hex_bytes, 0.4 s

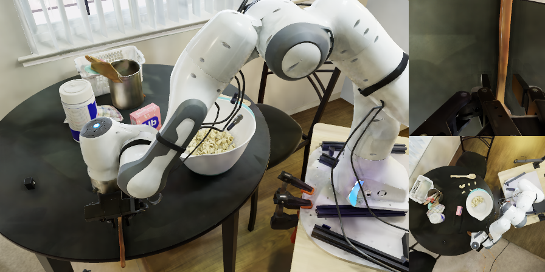R -236 808 591, 0 100 1, -97 0 -24, 32. Camera 839, 0 64 77, 100 0 0

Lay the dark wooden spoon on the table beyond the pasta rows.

7FC80185E800800800ABB
